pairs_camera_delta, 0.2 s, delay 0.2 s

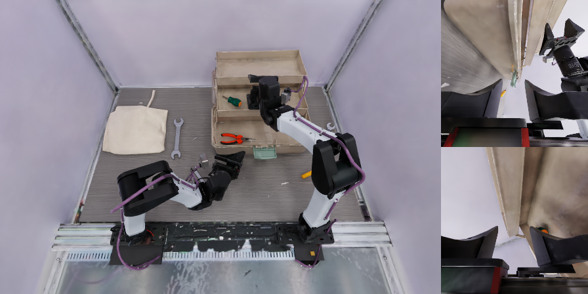R 124 -246 871, -2 -64 77, 2 77 64, 79. L 78 43 848, 34 -71 61, 6 -63 -77, 54. Camera 864, -1 -49 -87

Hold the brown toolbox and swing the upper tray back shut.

R: position x=+0 y=+0 z=+0 rotation rx=-0.2 ry=+0.0 rz=+0.0 grip=-1 | L: position x=+18 y=-21 z=+22 rotation rx=-0.1 ry=-0.9 rz=+0.2 grip=+6
